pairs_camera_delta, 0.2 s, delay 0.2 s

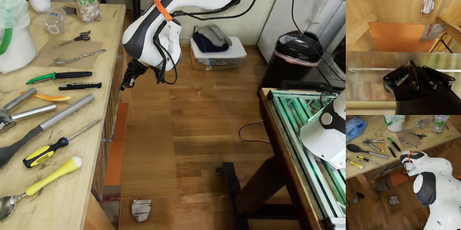R -207 -114 847, -61 54 58, 7 77 -64, 0. Camera 666, 6 -65 -76

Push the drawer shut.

position x=-16 y=+2 z=-4 rotation rx=-0.7 ry=-0.2 rz=+0.6 grip=+1
